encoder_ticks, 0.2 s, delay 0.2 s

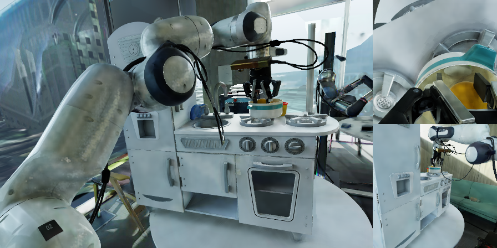R joints -1 39 -18 -43 11 84 -3, 718 -130 73, 3 -1 -100, 21 98 -1, 46. Camera -65 -359 220, 77 59 -24, 58 -81 -10
2031,2494,1844,1561,2173,3008,2015,46

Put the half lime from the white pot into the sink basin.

2057,2431,1843,1423,2162,3087,2001,45
